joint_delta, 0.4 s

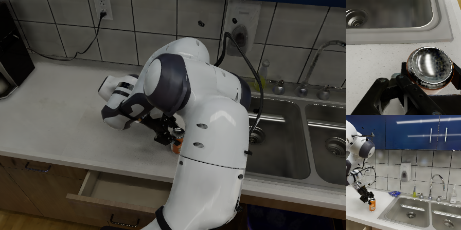R joints -6 51 38 -101 -69 93 -25, 542 93 265, -2 -76 -65, -100 1 1, 57. Camera -115 8 1115, 67 11 -74, 16 -99 0

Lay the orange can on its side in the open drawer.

R474456533470533498512460
